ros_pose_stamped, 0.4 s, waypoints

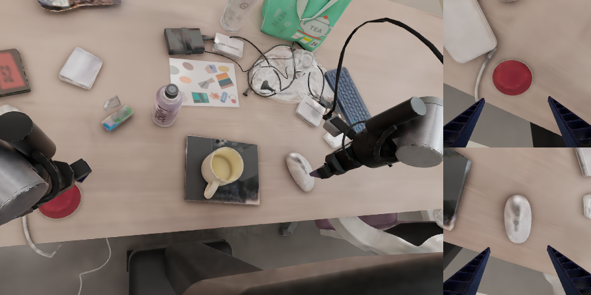R 251 -300 118, 0 0 -100, 42 -91 0, 91. L 208 359 77, 1 1 -100, 55 -84 0, 102. Camera 154 202 702, 23 -32 -92, -7 -95 31
right_pose: {position: {x: 0.2510, y: -0.2998, z: 0.1180}, orientation: {x: -0.976, y: -0.217, z: 0.000, w: 0.002}}
right_gripper: {position: 0.0911}
left_pose: {position: {x: 0.2085, y: 0.3589, z: 0.0768}, orientation: {x: -0.959, y: -0.285, z: -0.005, w: 0.004}}
left_gripper: {position: 0.1023}

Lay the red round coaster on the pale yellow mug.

right_gripper: {position: 0.0921}
left_pose: {position: {x: 0.2056, y: 0.3706, z: 0.0736}, orientation: {x: -0.955, y: -0.297, z: -0.001, w: 0.003}}
left_gripper: {position: 0.1034}
